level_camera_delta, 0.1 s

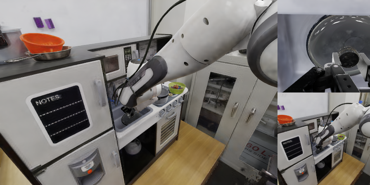R -65 471 591, -16 96 22, -73 3 -68, 30. Camera 530, -2 49 87, 100 4 0

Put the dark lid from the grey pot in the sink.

R492513506500501504470
